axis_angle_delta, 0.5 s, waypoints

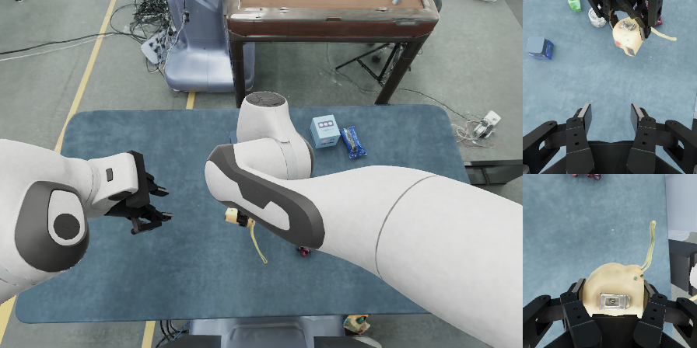R 401 65 183, -33 13 -94, -91 21 35, 61. L 383 242 291, 17 -37 -92, -95 -29 -6, 46. Camera 193 28 871, 41 0 -91, 1 -100 0

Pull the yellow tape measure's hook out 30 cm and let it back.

right position: 6.8 -5.0 0.8; rotation: 0.21 0.42 -0.88 35.5; gripper: 2.1
left position: 6.6 -10.8 -1.6; rotation: -0.75 -0.32 0.58 27.3; gripper: 2.1
